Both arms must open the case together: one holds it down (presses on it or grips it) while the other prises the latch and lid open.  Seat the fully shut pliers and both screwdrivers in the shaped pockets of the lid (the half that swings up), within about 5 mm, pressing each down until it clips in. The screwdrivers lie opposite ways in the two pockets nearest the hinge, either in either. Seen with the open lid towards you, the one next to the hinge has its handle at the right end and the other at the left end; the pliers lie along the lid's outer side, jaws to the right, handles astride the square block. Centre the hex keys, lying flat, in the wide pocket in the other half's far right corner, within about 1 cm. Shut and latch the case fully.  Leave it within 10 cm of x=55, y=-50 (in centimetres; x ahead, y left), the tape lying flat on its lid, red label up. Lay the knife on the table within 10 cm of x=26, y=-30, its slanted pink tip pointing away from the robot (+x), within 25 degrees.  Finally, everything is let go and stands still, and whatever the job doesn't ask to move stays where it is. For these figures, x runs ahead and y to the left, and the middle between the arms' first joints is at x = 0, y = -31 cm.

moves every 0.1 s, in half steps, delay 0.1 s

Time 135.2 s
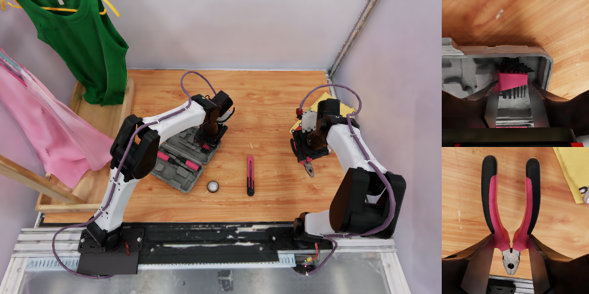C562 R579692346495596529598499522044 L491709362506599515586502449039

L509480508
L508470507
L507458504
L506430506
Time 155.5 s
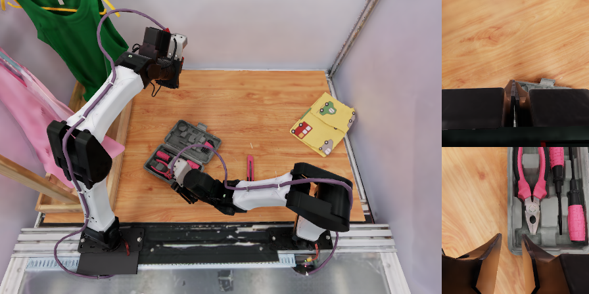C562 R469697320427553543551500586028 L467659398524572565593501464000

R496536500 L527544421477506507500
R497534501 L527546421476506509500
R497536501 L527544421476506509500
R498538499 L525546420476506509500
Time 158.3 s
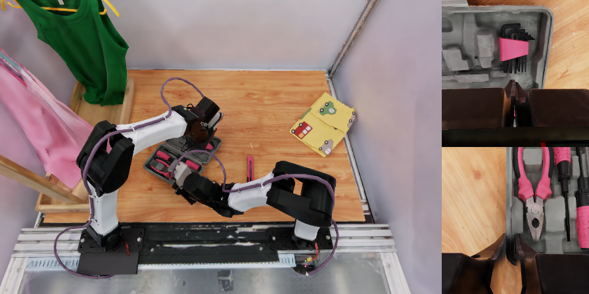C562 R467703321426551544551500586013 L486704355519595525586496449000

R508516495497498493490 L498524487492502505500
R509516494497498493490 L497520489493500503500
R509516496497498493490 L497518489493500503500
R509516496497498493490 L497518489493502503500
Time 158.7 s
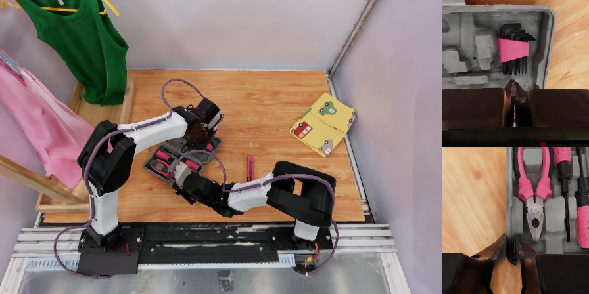C562 R467703321426551544551500586013 L487706355519595524586495449000

R510516495497498493490 L497518486493500503500
R508516495497498493490 L497514489493500503500
R509516496497498493490 L498506492
R509516496497498493490 L500500496
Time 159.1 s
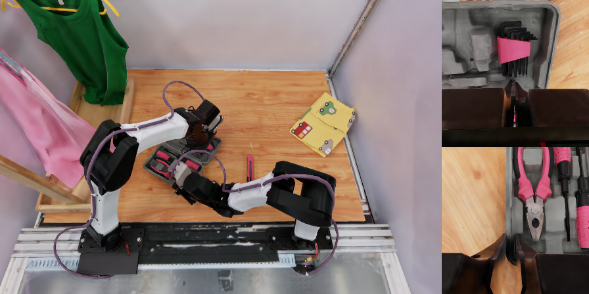C562 R467703321426551544551500586013 L486708354518596522586495449000

R509516496497498493490 L499496497
R508516495497498493490 L499496497
R508516495497498493490 L499496497
R509516494497498493490 L499496497
R509516496497498493490 L500496500
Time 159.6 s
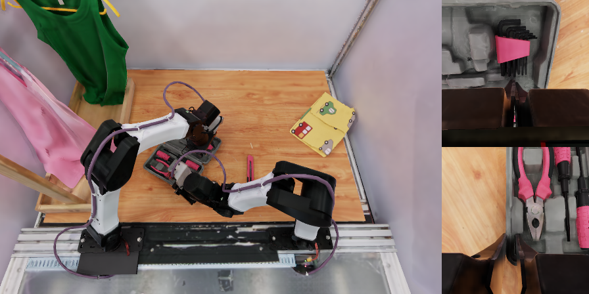C562 R467703321426551544551500586013 L486708353518596521586495449000

R510516495497498493490 L501496503
R510516495497498493490 L501496503
R509516496497498493490 L502494504
R509516496497498493490 L502494504
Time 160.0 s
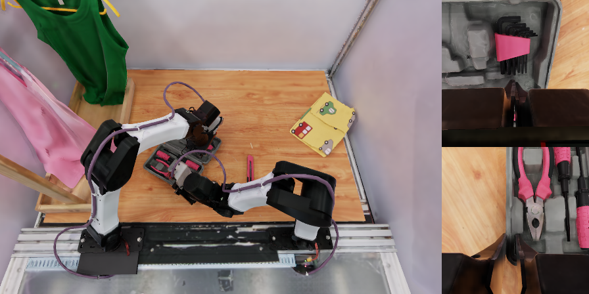C562 R467703321426551544551500586013 L486708353517596520586495449000

R508516495497498493490 L502494504
R508516495497498493490 L502494504
R508516495497498493490 L502494504
R509516496497498493490 L502494504
R508516495497498493490 L502496504
R509516496497498493490 L502496504
R509516496497498493490 L501498503
R509516494497498493490
R508516495497498493490
R509516496497498493490
R509516496497498493490 L502502504
R509516496497498493490 L505506508501502498500
R508516495497498493490 L508506510
R508516495497498493490 L509508512
R508516495497498493490 L510510515
R509516496497498493490 L510514515
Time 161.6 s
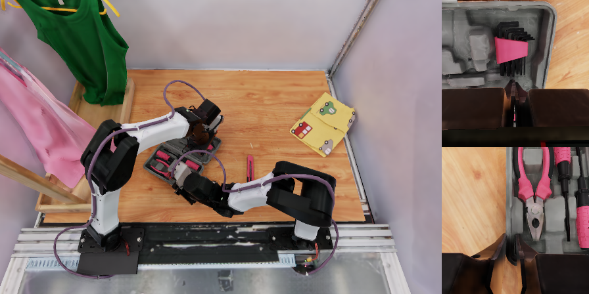C562 R467703321426551544551500586013 L487707354518596521586495449000

R509516496497498493490 L507518511
R510516495497498493490 L505518510
R509516496497498493490 L503516507
R509516496497498493490 L501516503
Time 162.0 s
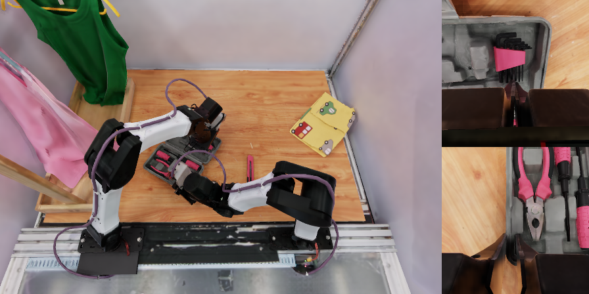C562 R467703321426551544551500586013 L489707356519595523586495449000

R510516495497498493490 L498516499495504504500
R509516494497498493490 L496518495495504504500
R508516495497498493490 L496518495495504504500
R509516496497498493490 L494518494495504504500
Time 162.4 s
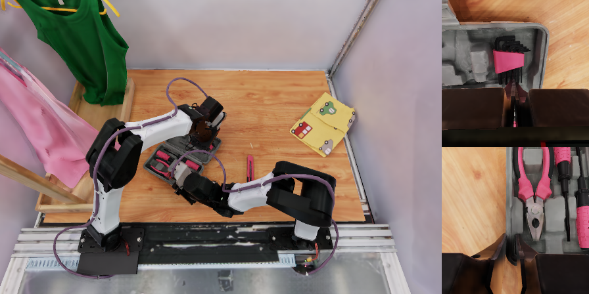C562 R467703321426551544551500586013 L490707357520595523586494449000

R509516496497498493490 L493516496497504505500
R509516496497498493490 L493512496
R508516495497498493490 L495512497
R509516496497498493490 L493512496
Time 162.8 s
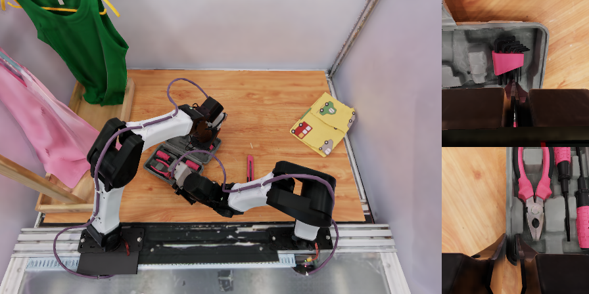C562 R467703321426551544551500586013 L490708357520596522585494448000

R509516496497498493490 L492510498
R509516496497498493490 L493508503495500504500
R508516495497498493490 L493506508491498506500
R508516495497498493490 L495504511489498507500
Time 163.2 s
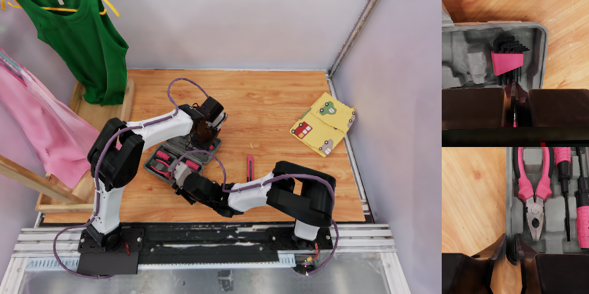C562 R467703321426551544551500586013 L490708357519596520585494447000

R509516496497498493490 L494502517489498507500
R509516496497498493490 L494502517491496506500
R509516496497498493490 L495502520492496505500
R509516494497498493490 L497502520493496503500
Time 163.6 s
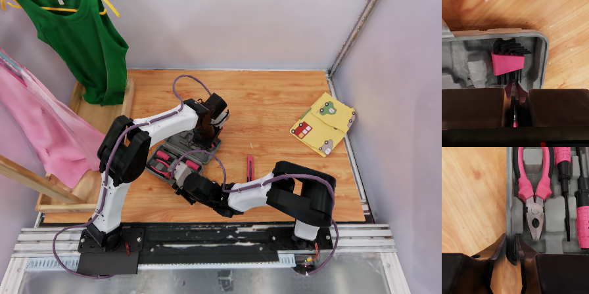C562 R467703321426551544551500586013 L490708358516598515585494447000

R508516495497498493490 L498502522493496503500
R509516496497498493490 L502502524
R509516496497498493490 L503502525
R509516494497498493490 L502500524
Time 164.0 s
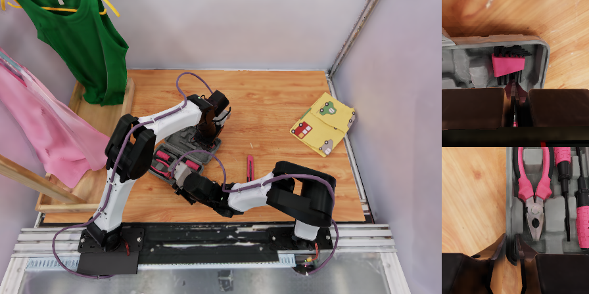C562 R467703321426551544551500586013 L491709359513599510585494448000

R509516496497498493490 L502500524507496497500
R509516496497498493490 L503500523507496497500
R509516496497498493490 L502500524508496495500
R509516496497498493490 L502500524508496495500
R510516495497498493490 L503500523508496495500
R509516496497498493490 L503500523508496495500
R509516496497498493490 L502500524508496495500
R509516496497498493490 L501496510503498499500
R509516496497498493490 L502492497499500502500
R510516495497498493490 L502462497
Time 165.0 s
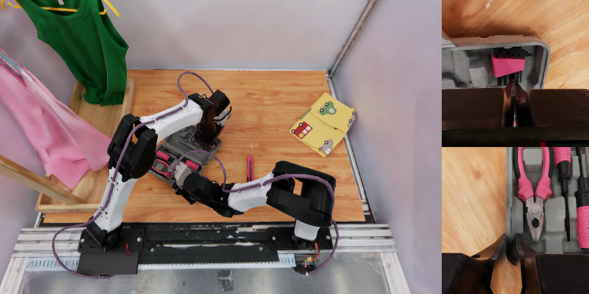C562 R467703321426551544551500586013 L491709359512599508585494448000

R508516495497498493490 L501434498
R509516494497498493490 L500422500
R509516496497498493490 L491404511508498495500
R509516496497498493490 L481400516513498494500
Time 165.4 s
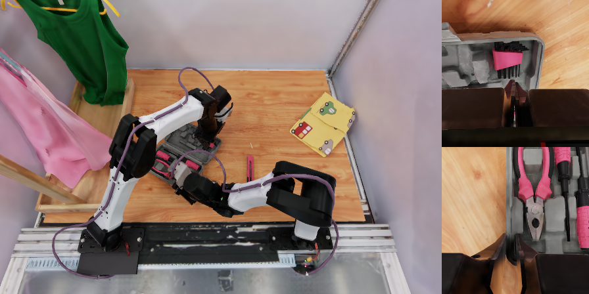C562 R467703321426551544551500586013 L491704360511599507585494448000

R509516496497498493490 L476410516513498494500
R509516496497498493490 L468396537526496488500
R509516496497498493490 L462380559539494479500
R508516495497498493490 L463382562541494478500
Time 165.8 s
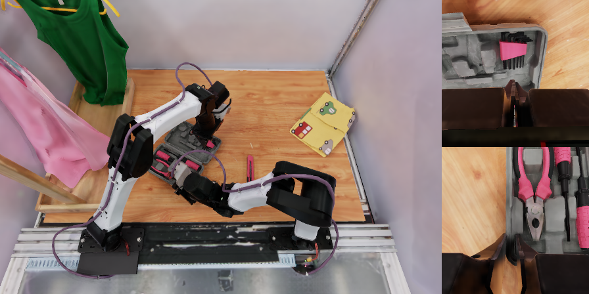C562 R467703321426551544551500586013 L489699361511599508585496447000

R509492494483498501490 L456382572549494474500
R509468494470500510490 L455388582553494474500
R513458501460500516490 L455396582554494472500
R517448506452502522490 L455390590556494473500
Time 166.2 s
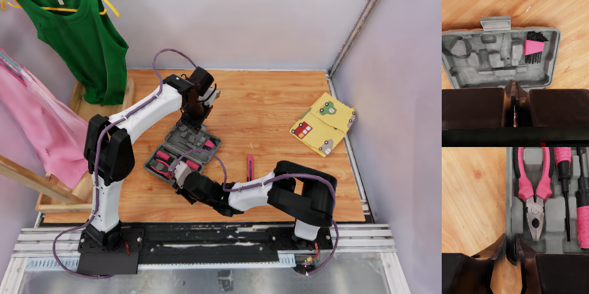C562 R468702322425551542551503586013 L481688369518595524586497449000

R516450508454504521490 L468396579553496474500
R522450518454508521490 L471394578553496474500
R526450527453512523490 L469396575553498474500
R526454530457514521490 L473400568550498476500
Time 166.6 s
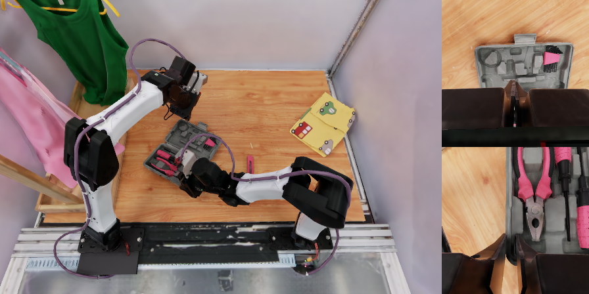C562 R470697323420551532548522585013 L474680379524588541587499450000

R533454541456516522490 L468392572552496476500
R537452546456518522490 L470384573554498472500
R535454542459516522490 L475388564552498473500
R543452552456518522490 L484402549542500477500
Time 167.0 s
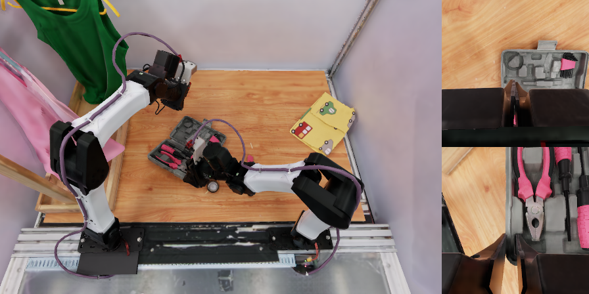C562 R474693329416548527548540578014 L468674388529579555588501453000

R547450557454518526490 L499416532534502483500
R539456547459516522490 L510430518525504485500
R545456553459518522490 L509436508522502487500
R546454559460518523490 L508438507519502488500
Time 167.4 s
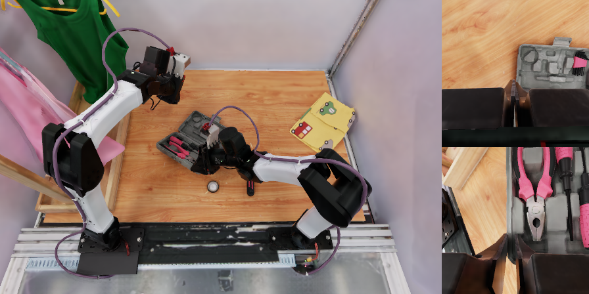C562 R480689336413544524547556568011 L466670392531573561588502453000

R541454555463516522490 L507440504519502488500
R549454565462518524490 L506442506518500490500
R551456571462518524490 L504452505514500492500
R547458566465516523490 L501472505508500495500
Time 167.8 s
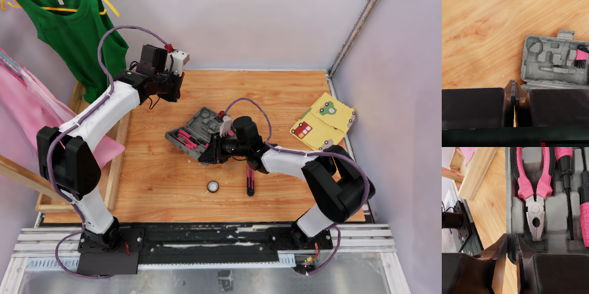C562 R486686343411539524545569556012 L467666392534569564588501452000

R552460572466518526490 L501496503
R556462574466518526490 L499510502
R554464573468518525490 L499512502
R560468579468518525490 L499510502
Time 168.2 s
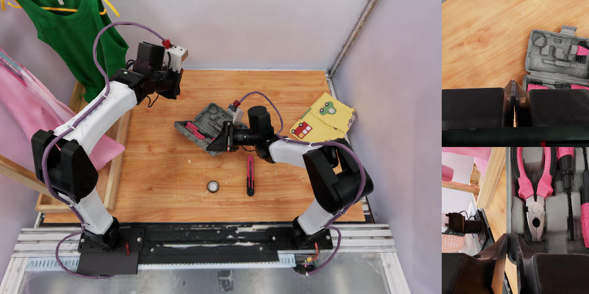C562 R494682352408530523537583540012 L468661393536565567588501452000

R563470581467518527490 L499510502
R561472577468518525490 L499510502
R566476580468520525490 L517510499501502498500
R571478580468520525490 L535510496505504496500
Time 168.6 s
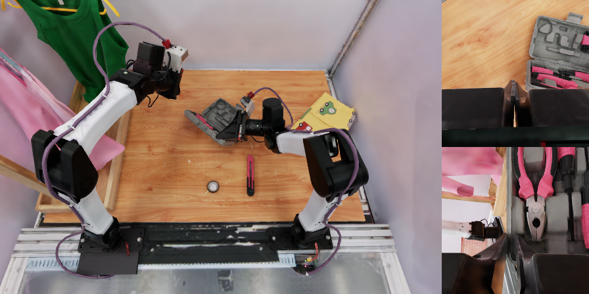C562 R501680360405522524528592528012 L468661393536565567588501452000

R568482577471520525490 L544510494506506494500
R572486581471520525490 L557512490510508492500
R577490584470522526490 L567508487511510490500
R572494579472522523490 L563502489513508489500
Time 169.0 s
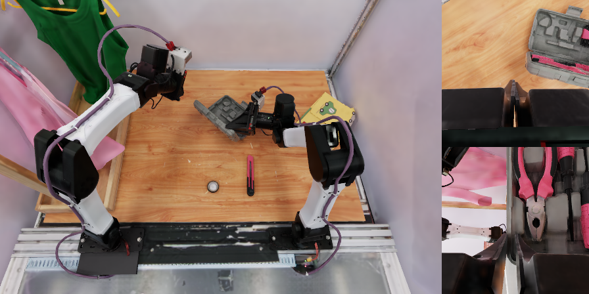C562 R510677369404511525515598513012 L472662392539563567586501449000

R578498583471524525490 L565494490514508488500
R584502586467526527490 L566488491517508487500
R574504578472524523490 L556486492516506489500
R572508574479524515491 L565486490517508487500
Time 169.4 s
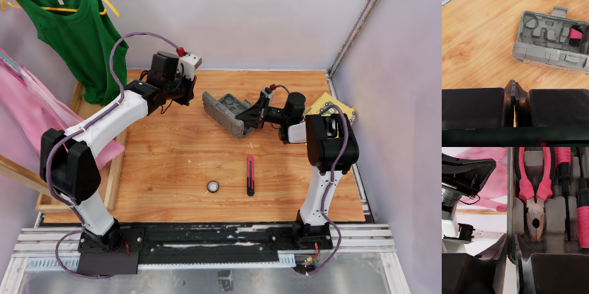C562 R519676378404502528502600501010 L480664391544559568583500445000

R566510568486524508491 L567486489518508485500
R562512563491522504491 L572486490521508485500
R558512559493520500491 L570488489518508485500
R548510548496518500491 L562486491517506487500
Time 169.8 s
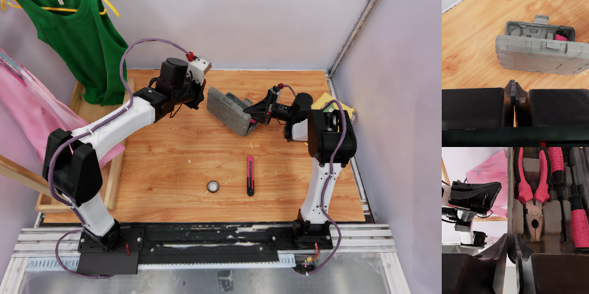C562 R525676384406499533497600494010 L490664389551552569580500440000

R535508535497514498491 L542486497513502489500
R529508529498512499491 L532494498510502492500
R526506527498512499491 L528502496509502494500
R524506526498510499491 L529508494506502494500
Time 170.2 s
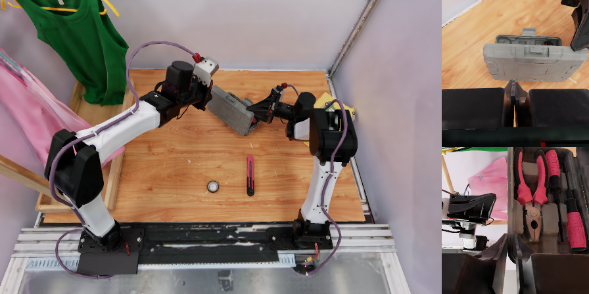C562 R528677386406499535496600493011 L496661388556545570578500437000

R523506523498510499491 L531510491505502496500
R523506523498510499491 L530510493505502496500
R521506522498510499491 L529512494505500496500
R521506522498510499491 L527516493505500496500
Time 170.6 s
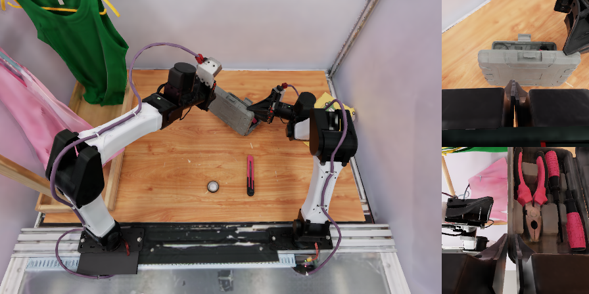C562 R528677386406499535496600493011 L499660388558541570576501436000

R521506522498510499491 L522518495
R521506522498510499491 L518518494
R521506522498510499491 L511516497
R521506522498510499491 L508516498
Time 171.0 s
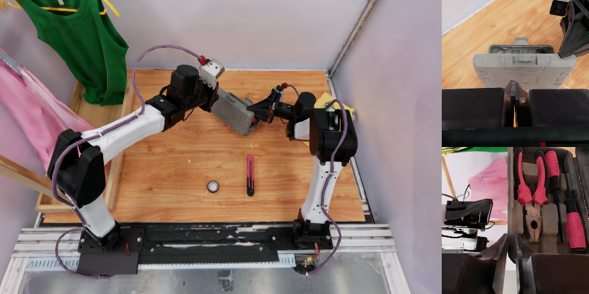C562 R528677386406499535496600493011 L501660387560539570576501435000

R521506522498510499491 L508518495
R521506522498510499491 L508518495
R521506522498510499491 L508518495
R521506522498510499491 L507510497
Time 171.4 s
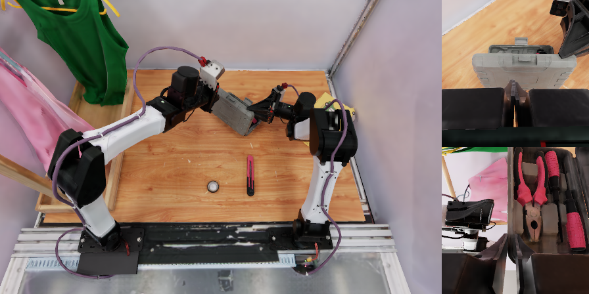C562 R528677386406499535496600493011 L502661387559539571576501435000

R520506521498510499491
R518504520498510499491
R518504520498510499491 L497496501
R518504520499510497491
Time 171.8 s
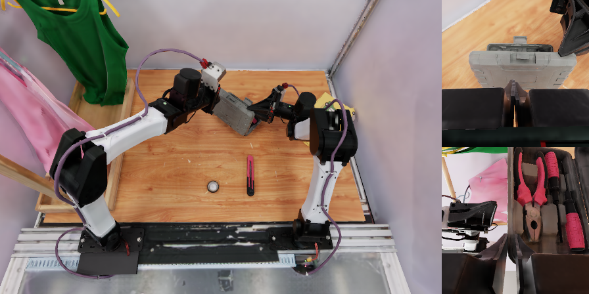C562 R528677386407499536496600493011 L502662387559539571577501436000

R518504520499508497491
R516504519501508498491
R514502516501508498491
R512502514501508498490
